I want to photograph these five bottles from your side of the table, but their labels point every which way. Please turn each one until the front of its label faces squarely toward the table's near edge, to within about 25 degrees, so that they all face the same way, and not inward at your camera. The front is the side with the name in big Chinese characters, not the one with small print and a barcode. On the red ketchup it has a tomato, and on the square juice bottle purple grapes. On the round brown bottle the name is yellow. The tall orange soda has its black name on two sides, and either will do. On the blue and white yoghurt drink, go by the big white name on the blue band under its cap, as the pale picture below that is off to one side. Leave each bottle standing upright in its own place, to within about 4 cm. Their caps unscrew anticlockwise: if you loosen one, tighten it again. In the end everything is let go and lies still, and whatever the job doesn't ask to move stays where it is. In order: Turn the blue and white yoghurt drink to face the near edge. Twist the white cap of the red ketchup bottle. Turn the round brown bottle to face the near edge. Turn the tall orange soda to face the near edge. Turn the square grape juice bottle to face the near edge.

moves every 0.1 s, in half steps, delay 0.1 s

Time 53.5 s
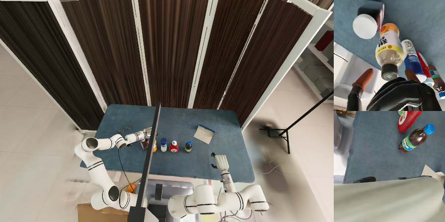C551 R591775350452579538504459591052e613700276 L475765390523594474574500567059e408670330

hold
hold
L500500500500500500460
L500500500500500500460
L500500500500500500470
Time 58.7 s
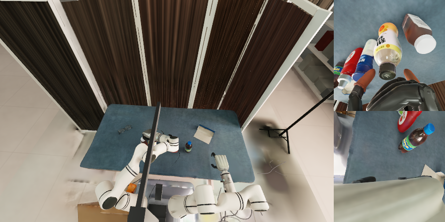C551 R591775350452579538504459591053e613700276 L476764389522594527423500563053e480684325

L484456506500502500500
L450468515
L422482523502504501500
L414506522
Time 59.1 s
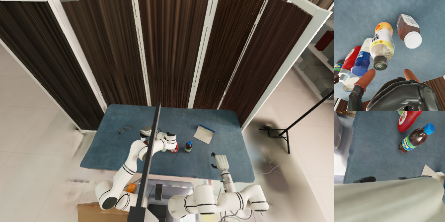C551 R591775350452579538504459591053e613700276 L469758391522594527424500565053e475676327

L426522520500502500500
L456544511
L478556506498502499500
L496554500
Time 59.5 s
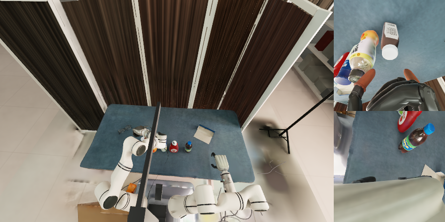C551 R591775350452579538504459591053e613700276 L457763395522594527424499565053e468674331

L497542497
L500520500
L500508500
hold
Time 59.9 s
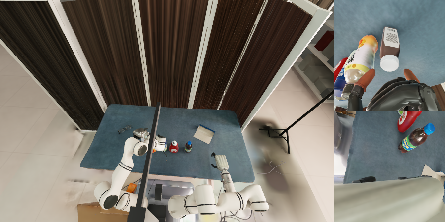C551 R591775350452579538504459591053e613700276 L456770394523594526425500566053e468678332

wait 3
L502510501
L502518501500502500500
L500522500
L500518500
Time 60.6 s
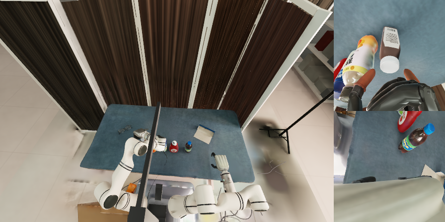C551 R591775350452579538504459591053e613700276 L457772395523594526425500567053e468680333

L500512500
L500512500
L500514500
L501516498
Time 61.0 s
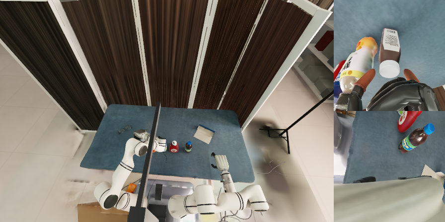C551 R591775350452579538504459591053e613700276 L457775395523594526425500567053e469682333

L500510500
hold
hold
hold
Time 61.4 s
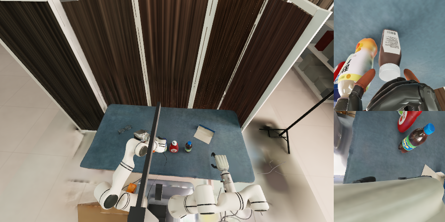C551 R591775350452579538504459591053e613700276 L457776395523594526425500567053e469683333

hold
L500500500501500498460
L500500500501500498460
L500498500500500500467
L500498500500500500467
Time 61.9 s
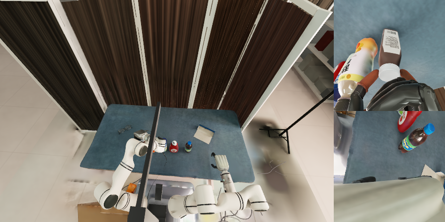C551 R591775350452579538504459591053e613700276 L457777395523594526426500567037e469683334

L500498500500500500467
L500488500
L500476500
L499478502502504501490
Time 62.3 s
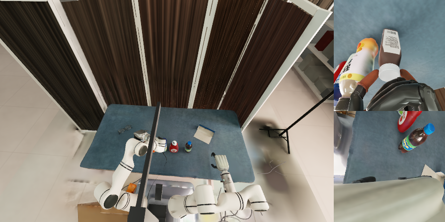C551 R591775350452579538504459591053e613700276 L457776394524594525426501567037e468682333

L498488504502508501490
L499496502502526501490
L498494504502540501490
L497492501499556502490
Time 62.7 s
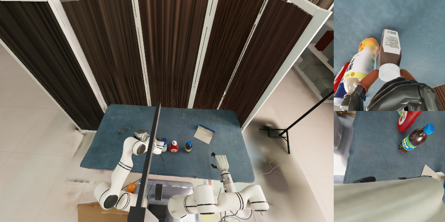C551 R591775350452579538504459591053e613700276 L457774394527593523434500575037e466677333

L498494504500568500490
L496496500499568502490
L493498497498562504490
L493498497498558504490
